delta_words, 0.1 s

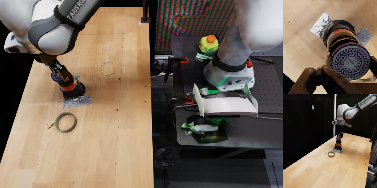R -320 593 386, -1 100 -3, 78 -1 -63, 67. Camera 745, -1 89 45, 100 1 0

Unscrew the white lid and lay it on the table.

R up 3 away 7 tipaway 1 tipright 1 close 39
